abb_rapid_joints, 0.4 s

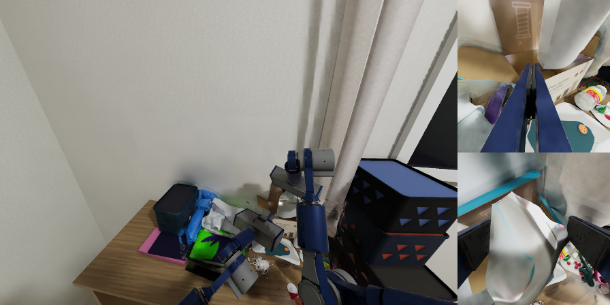R joints -50 118 87 -102 -52 107 27, 607 -275 204, 50 -37 -78, -67 -73 -8, 79. L joints -95 -129 141 -72 40 38 -21, 589 -185 115, 72 -61 -33, -65 -76 0, 0. Torso joints 444. Base. Camera 106 0 621, 91 0 -41, 0 -100 1
T_ROB_R: MoveAbsJ [-49.7,117.8,87.1,-102.3,-51.7,107.4,26.9], vmax, fine, tool0;
T_ROB_R: g_MoveTo 79.3;
T_ROB_L: MoveAbsJ [-95.1,-128.7,141.2,-72.3,39.7,37.8,-20.8], vmax, fine, tool0;
T_ROB_L: g_MoveTo 0.0;
Set_torso [443.6];
Set_base [0.0,0.0,0.0];

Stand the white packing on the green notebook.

T_ROB_R: MoveAbsJ [-43.1,120.1,87.5,-105.6,-57.5,119.8,18.3], vmax, fine, tool0;
T_ROB_R: g_MoveTo 75.4;
T_ROB_L: MoveAbsJ [-95.6,-129.0,141.4,-72.1,38.9,39.6,-20.3], vmax, fine, tool0;
Set_base [-0.1,0.0,0.0];
